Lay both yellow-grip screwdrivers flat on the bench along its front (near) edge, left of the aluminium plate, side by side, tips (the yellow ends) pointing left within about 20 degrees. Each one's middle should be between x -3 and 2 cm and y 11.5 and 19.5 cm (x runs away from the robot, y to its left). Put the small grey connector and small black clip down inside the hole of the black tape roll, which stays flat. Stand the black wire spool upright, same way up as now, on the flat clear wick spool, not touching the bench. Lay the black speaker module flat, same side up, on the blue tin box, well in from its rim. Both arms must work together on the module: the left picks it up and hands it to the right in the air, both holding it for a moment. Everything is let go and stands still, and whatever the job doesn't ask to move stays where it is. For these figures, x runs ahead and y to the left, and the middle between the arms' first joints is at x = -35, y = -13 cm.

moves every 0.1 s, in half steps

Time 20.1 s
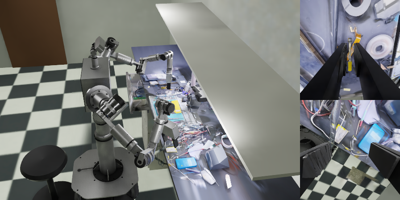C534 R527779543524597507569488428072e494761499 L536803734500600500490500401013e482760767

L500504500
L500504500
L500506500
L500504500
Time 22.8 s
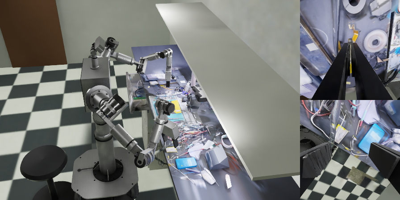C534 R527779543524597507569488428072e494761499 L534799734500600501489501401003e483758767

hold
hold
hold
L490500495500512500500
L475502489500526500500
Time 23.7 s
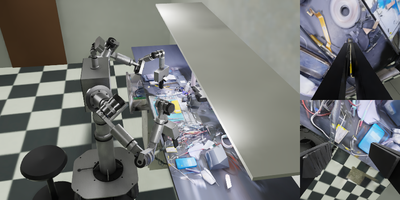C534 R527779543524597507569488428072e494761499 L518799726500600500434500425003e479763769

L422506466500580500500
L420506466500582500500
L430510471500570500500
L441516475500560500500
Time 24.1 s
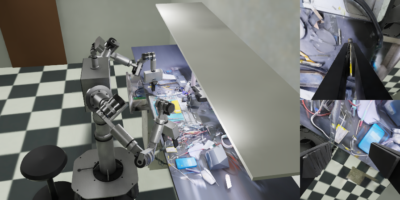C534 R527779543524597507569488428072e494761499 L503800720500600500405500468003e476765771

L463522486500536500500
L486526495500514500500
L494518498
L498510500e492512492
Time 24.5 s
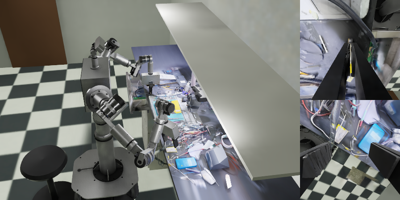C534 R527779543524597507569488428072e494761499 L498805718500600500401500486003e474768771

L500504500e494510492
hold
hold
hold
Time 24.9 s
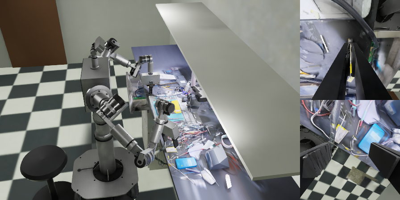C534 R527779543524597507569488428072e494761499 L498805718501600500401501486003e473769770

L500500500500500500512
L500500500500500500512
L500498500
L500496500
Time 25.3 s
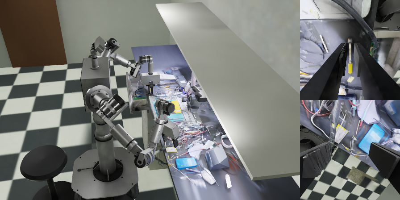C534 R527779543524597507569488428072e494761499 L498805718501600500401501486015e473769770

L500484500
L500474500
L506472506502486502500
L513474511502474502500
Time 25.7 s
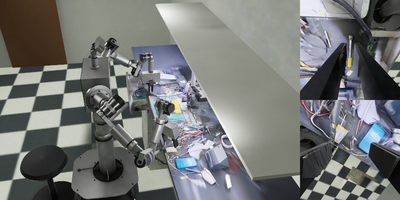C534 R527779543524597507569488428072e494761499 L499800720499600501402499479015e475767769

L521484521502454504500e505502486
L528494533504434506500e501506486
L530500533504428508500
L532500534506424508500
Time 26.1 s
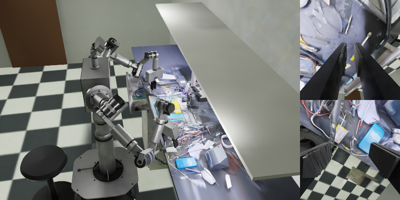C534 R527779543524597507569488428072e494761499 L504799725494600503420497440015e476768767

L534500536506424508500
L534500536504426508500
L532500536506424508500
L532500536506424508500
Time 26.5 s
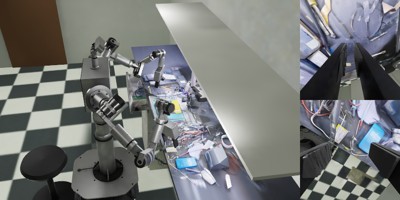C534 R527779543524597507569488428072e494761499 L512799734485599502476498403015e477767766

L528504531504438506500
L521508523504450504500
L511508513502472502500
L504508506500490502500
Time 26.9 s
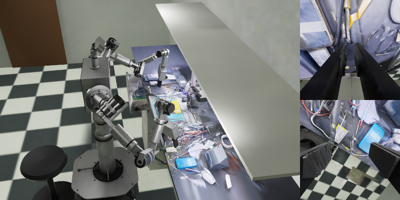C534 R527779543524597507569488428072e494761499 L515801738483599500507501400015e478766767

L502504502
hold
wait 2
L500502502
L502504502
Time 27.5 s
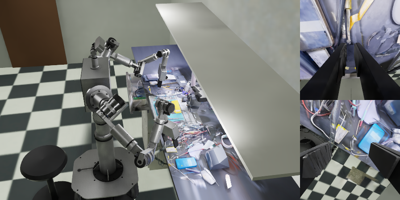C534 R527779543524597507569488428072e494761499 L516801739483598499508500400015e478766767

L502504502
L500504502
L500504502
hold
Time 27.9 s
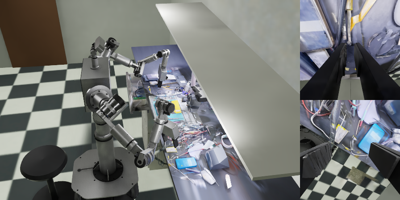C534 R527779543524597507569488428072e494761499 L516802739483598499509500400015e478766767

L502504502
L502504502
L500504502
L500506500
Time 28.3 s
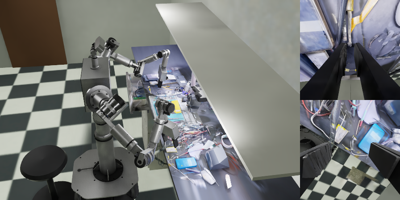C534 R527779543524597507569488428072e494761499 L516803739483598499509500400015e477766767

L500506500
L500504500
hold
L500504502
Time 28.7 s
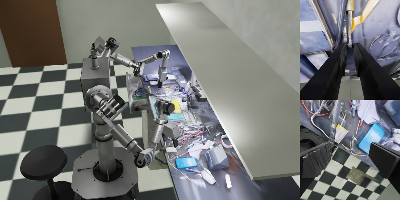C534 R527779543524597507569488428072e494761499 L516804739483598499509500400015e477767767

L500506500
L500504500
L500504500
L500504500
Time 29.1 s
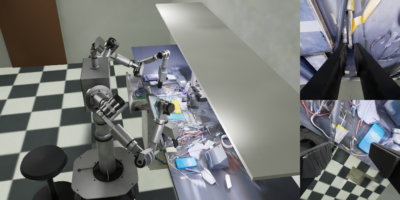C534 R527779543524597507569488428072e494761499 L517804739483598499509500400015e477767767

L500504500
L500500500
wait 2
L500498500
L500496500
hold
L498498500500500500491
L498500500500500500491
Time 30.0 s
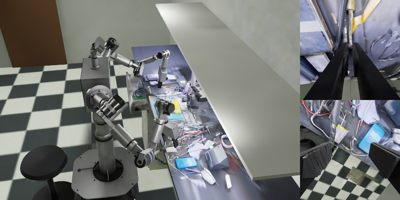C534 R527779543524597507569488428072e494761499 L516804739483598499508501400008e477767768

hold
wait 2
L500496498
L498494498
L488494491
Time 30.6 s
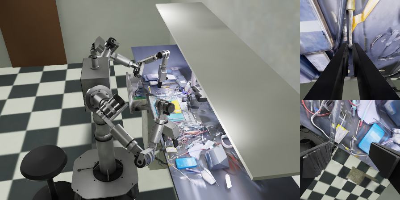C534 R527779543524597507569488428072e494761499 L516804739483598499508501400008e477767767

L477494483
L477484483
L479474485
L487474489
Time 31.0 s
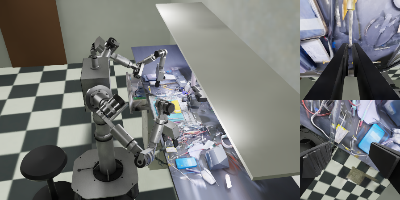C534 R527779543524597507569488428072e494761499 L511800736482598499508501400008e477768765

L496476494
L498488498
hold
hold
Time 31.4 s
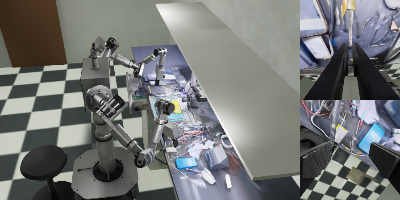C534 R527779543524597507569488428072e494761499 L510797735483598499508501400008e478767764

hold
L498500494500486498500
L497500488498474498500
L493502476496452498500
L490502466496430496500
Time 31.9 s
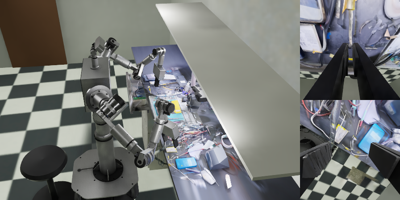C534 R527779543524597507569488428072e494761499 L510797732485599494531499405008e476770762

L490504460496426494500
L488504461496424494500e475532475
L488504461494422494500e473530475
L488504463496422494500
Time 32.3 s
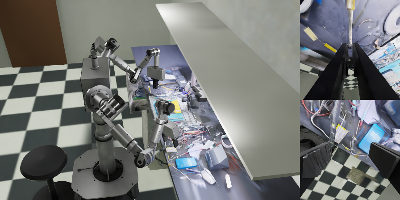C534 R527779543524597507569488428072e494761499 L508798723498599485585493447008e470778754

L488504463496422496500
L488504461494422494500
L488510465496432494500e469524478
L491514470496442496500e471518489
